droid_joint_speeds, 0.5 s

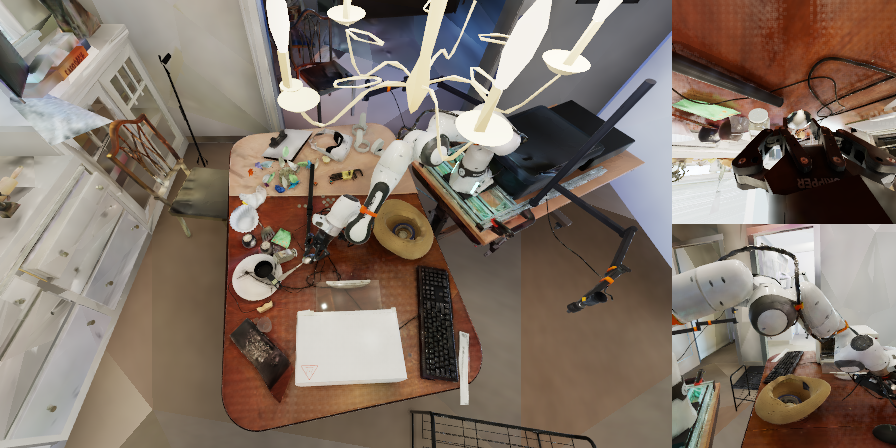R joints -11 75 23 -70 29 187 -57, 857 17 51, 68 15 -72, -23 97 -1, 44. Camera 991 578 1195, -24 -49 -84, -90 43 0

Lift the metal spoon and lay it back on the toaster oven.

[0.00, 0.01, 0.00, 0.01, 0.01, 0.00, 0.00, 0.96]
